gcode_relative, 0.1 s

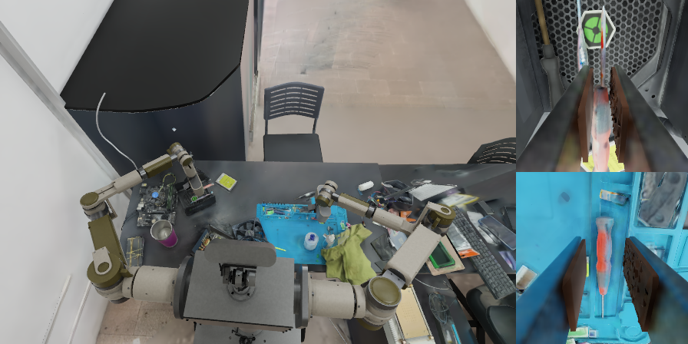R 441 -300 58, 0 0 -100, 100 7 0, 25. L 517 301 76, 5 2 -100, 85 53 6, 10. Camera -124 -45 1373, 51 3 -86, 8 -100 1

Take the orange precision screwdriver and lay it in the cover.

T1 G91 G1 X-0.6 Y0.8 Z0.8 A0.1 B0.2 C0.1 S23.8
T2 G91 G1 X-0.6 Y1.3 Z-0.5 A0.1 B0.1 C0.1 S0.0
